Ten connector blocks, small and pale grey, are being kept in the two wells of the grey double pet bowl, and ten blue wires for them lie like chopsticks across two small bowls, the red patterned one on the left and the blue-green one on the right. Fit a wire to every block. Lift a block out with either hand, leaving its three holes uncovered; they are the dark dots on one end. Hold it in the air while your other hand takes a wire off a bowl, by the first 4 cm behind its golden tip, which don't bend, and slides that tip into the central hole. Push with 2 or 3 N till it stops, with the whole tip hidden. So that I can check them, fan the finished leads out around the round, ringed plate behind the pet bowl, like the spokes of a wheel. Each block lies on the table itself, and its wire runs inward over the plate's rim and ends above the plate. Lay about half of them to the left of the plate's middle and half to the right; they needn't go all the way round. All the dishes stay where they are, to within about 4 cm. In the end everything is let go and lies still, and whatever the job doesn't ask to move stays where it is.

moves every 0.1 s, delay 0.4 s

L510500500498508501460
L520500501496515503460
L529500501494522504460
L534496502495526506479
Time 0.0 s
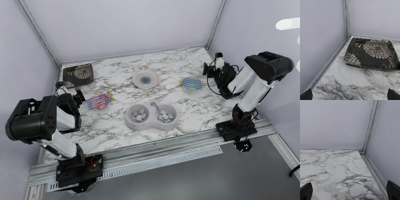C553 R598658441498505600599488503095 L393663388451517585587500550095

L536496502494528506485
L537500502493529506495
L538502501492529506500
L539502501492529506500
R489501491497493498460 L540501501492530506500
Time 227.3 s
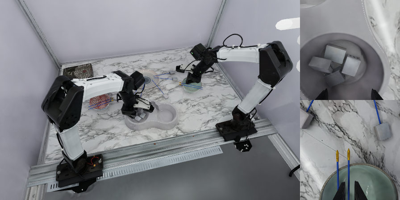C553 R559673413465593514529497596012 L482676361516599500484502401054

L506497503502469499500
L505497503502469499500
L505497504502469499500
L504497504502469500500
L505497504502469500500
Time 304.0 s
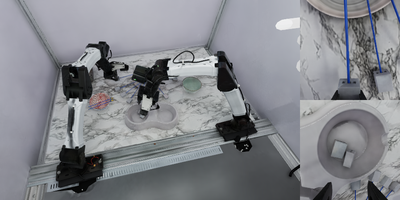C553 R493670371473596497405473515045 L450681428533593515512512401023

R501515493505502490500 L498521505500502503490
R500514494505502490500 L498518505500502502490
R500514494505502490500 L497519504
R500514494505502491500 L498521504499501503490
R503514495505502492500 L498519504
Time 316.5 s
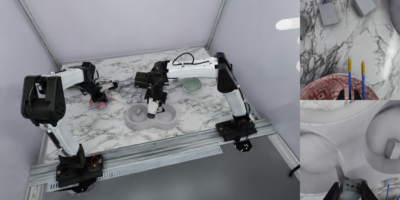C553 R510672373494600504403493525029 L441678384532593517543501410013

R531490519502508503490
R541494520502509501490
R534493518502508501490
R532497519502508501490
R532503517502507501490
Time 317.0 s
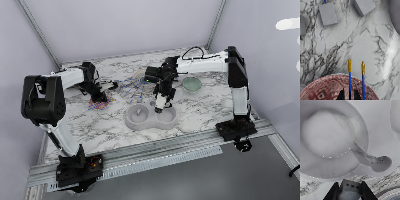C553 R522672379495600505406494534029 L441678384532593517543501410013

R540510519501508500490
R532507516501506500490
R519514511502506502490
R508525506503506502490
R507536503502507501490
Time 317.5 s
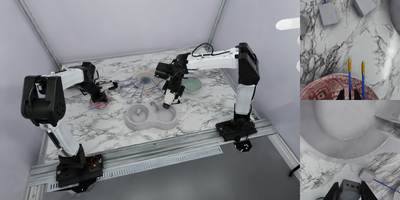C553 R536674386498600505410496544029 L441678384532593517543501410013

R506538503500506498490
R502538503499505495490
R501529502499503495490
R504519501499503496490
R503506501
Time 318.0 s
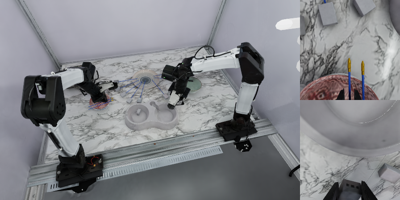C553 R542683388498600507414495550028 L441678384532593516543501410013

R503501501
R504501500
R504501500
R504501500500501499518
R504501500500501499518
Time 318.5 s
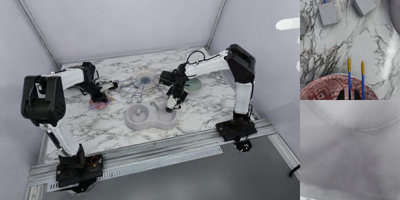C553 R541690389502600505414499552028 L441678384532593516543501410013

R504501500500500499516
R504501499
R503500500
hold
R500498501
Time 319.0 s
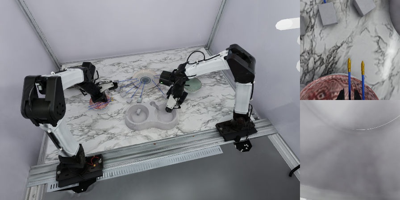C553 R542690389503600505415500552045 L441678384532593516543501410013

R499498500
R499483500503500505500
R499468500505500510500
R498465500503504512500
R496467501500508513500
R498483502495512510500
R502498501491516508500
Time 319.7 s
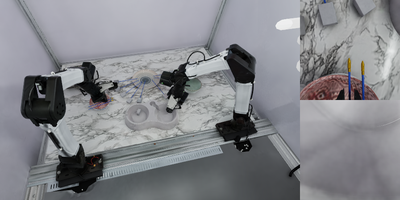C553 R543689389502600506415499553045 L441678384532593516543501410013

R503503499488517508500
R501502499488518509500
R498498499488518511500
R496497500489518513500
R494497498491513511500
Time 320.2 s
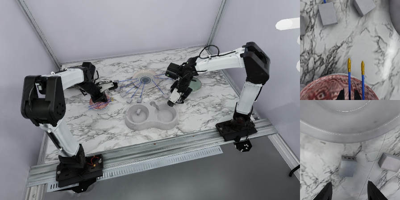C553 R545682391493600506424491564045 L441678384532593516543501410013

R492496496494507508500
R489496496496503506500
R490496495497501505500
R491496496497500505500
R491496496498500505500
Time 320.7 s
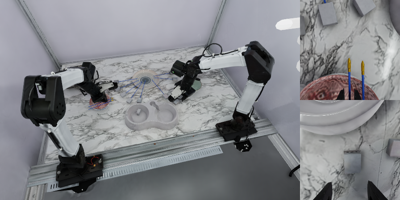C553 R548683392486599499438492578045 L441678384532593516543501410013

R492496497498500504500
R495497498
R497497499
R498498499
R499498500
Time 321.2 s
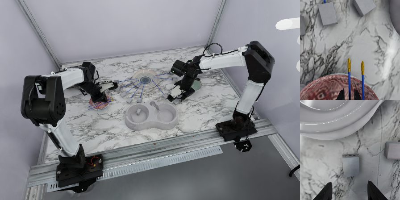C553 R546682391483598497440492579045 L441678384532593516543501410013

hold
hold
hold
hold
R496505500500496499494
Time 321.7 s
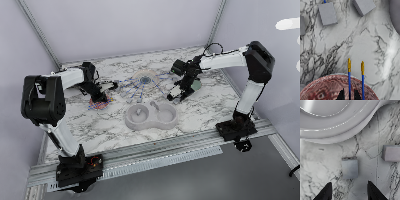C553 R545682391481598496440492580045 L441678384532593516543501410013

R493509500500492498494
R493514501499492496495
R494518501498493495500
R496517500498495495500
R498512499499496496500
R498506500500497498500
R497505500500497499500
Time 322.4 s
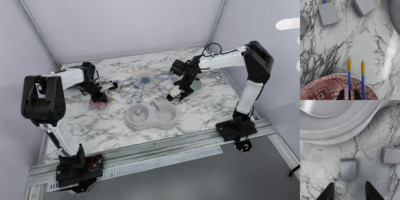C553 R544683391482598495437493578039 L441678384532593516543501410013

R498505500500497498500
R498505500500497498500
R498505500500497498500
R500504500
R501506501499499498500
R501508501499500498500
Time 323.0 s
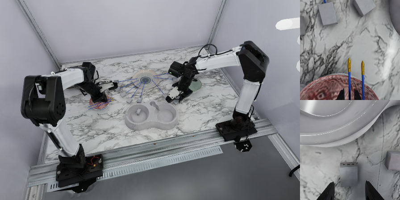C553 R544685391484599494436495577039 L441678384532593516543501410013

R501511501499500497500
R501513501498501496500
R501509501499501497500
R500504502
hold
